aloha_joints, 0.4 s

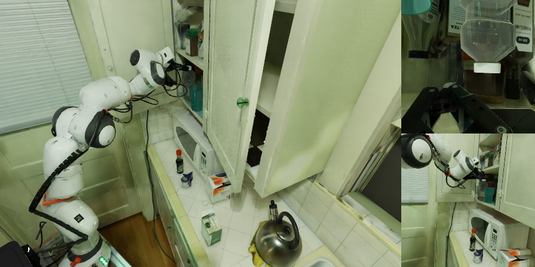R joints 3 15 10 -83 -37 162 36, 818 162 582, 92 2 -39, -3 100 -1, 69. Camera -77 -654 1006, 64 49 -59, 61 -79 1
[0.049, 0.254, 0.166, -1.444, -0.652, 2.828, 0.636, 0.78]

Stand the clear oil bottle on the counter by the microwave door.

[0.056, 0.370, 0.166, -1.308, -0.657, 2.859, 0.620, 0.79]
